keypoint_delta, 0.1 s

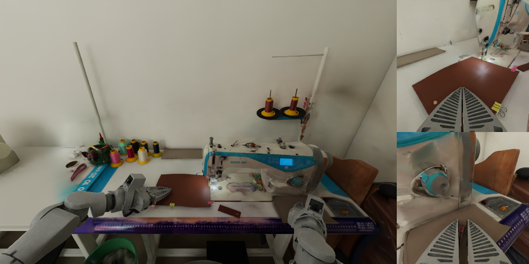R 427 560 439, 52 44 73, 82 0 -58, 17. L -137 563 525, 66 44 60, 67 1 -74, 0. Base. Camera 583, 0 45 89, 100 0 0

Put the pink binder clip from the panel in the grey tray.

R500500500506500496494500504 L500504499499502498499502498 B500500500
